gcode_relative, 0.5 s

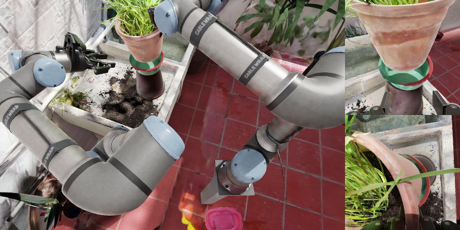R 485 29 556, 16 33 -93, -39 -85 -36, 16. L 404 238 487, 54 -65 -53, -77 -64 0, 61. Camera -183 -19 1080, 48 0 -88, -1 -100 -1

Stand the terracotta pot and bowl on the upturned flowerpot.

T1 G91 G1 X-5.6 Y3.4 Z-26.1 A0.0 B0.0 C0.0 S0.0
T2 G91 G1 X0.0 Y-0.1 Z-0.3 A0.1 B-0.2 C-0.1 S60.4
